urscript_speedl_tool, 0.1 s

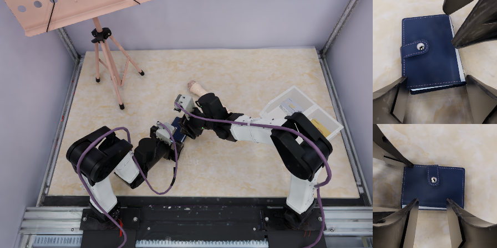R -39 891 483, -76 55 34, 41 1 91, 39. L -83 944 452, 53 34 78, 83 0 -56, 76. Camera 962, -3 87 48, 100 3 0

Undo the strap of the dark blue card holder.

speedl(in_tool([0.000, 0.002, 0.050, 0.02, -0.02, -0.02]), a=5) # right
rq_move(149) # right
speedl(in_tool([0.000, 0.002, -0.002, -0.19, 0.01, 0.05]), a=5) # left
rq_move(80) # left
